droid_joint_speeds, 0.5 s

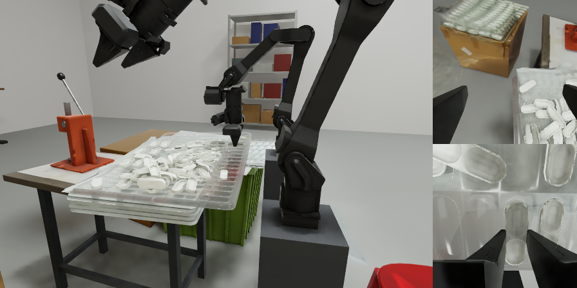R joints -6 79 37 -49 7 -7, 183 -251 104, -4 -12 -99, 2 -99 12, 16. L joints 1 71 75 -45 0 -1, 356 214 368, 75 1 -66, 3 -100 2, 86. Camera 67 661 339, 20 -95 -25, -98 -20 0

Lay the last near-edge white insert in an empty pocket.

[0.04, -0.12, 0.16, -0.27, 0.00, -0.01, 0.56, 0.00, 0.00, 0.00, 0.00, 0.00, 0.00, 0.00]
